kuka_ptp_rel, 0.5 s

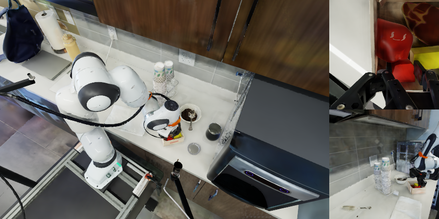R joints -21 3 -13 -160 3 162 96, 313 -215 47, 0 0 -100, 74 -68 0, 40. Camera -139 -475 1106, 47 31 -82, 56 -83 0

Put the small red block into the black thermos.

PTP_REL {A1 -0.35, A2 -4.91, A3 -0.40, A4 -0.32, A5 -3.23, A6 -4.17, A7 2.46}
GRIP(0.0)
